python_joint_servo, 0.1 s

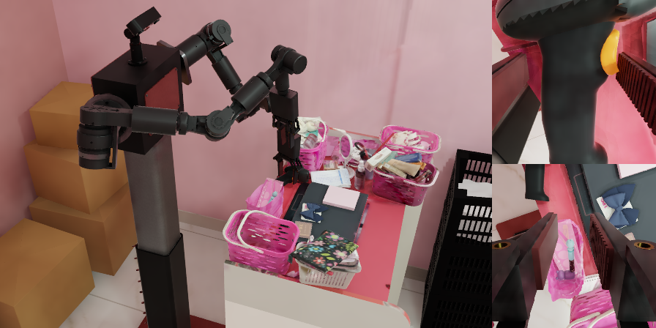R joints -1 91 65 -50 50 108 -12, 450 92 314, 6 18 -98, 95 -31 0, 27. L joints 50 92 -70 -91 -25 116 -119, 412 265 29, 1 2 -100, 90 -43 0, 71. Camera 869 -1471 1321, -29 77 -56, 94 35 0
right.servo_j([-0.024, 1.591, 1.128, -0.869, 0.874, 1.886, -0.218])
right.gripper.move(0.027)
left.servo_j([0.873, 1.600, -1.218, -1.582, -0.435, 2.020, -2.082])
left.gripper.move(0.071)

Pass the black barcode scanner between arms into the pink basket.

right.gripper.move(0.028)
left.gripper.move(0.060)
